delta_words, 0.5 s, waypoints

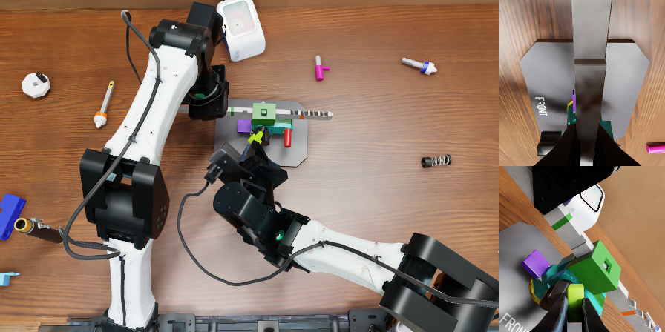R 9 761 286, -3 34 94, 62 -73 29, 10. L -60 772 373, 22 98 1, 3 -2 100, 10. Camera 896, 0 95 31, 100 0 0

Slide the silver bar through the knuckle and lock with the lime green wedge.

R right 0 close 10 L right 25 down 5 away 2 cw 1 tipright 1 close 10
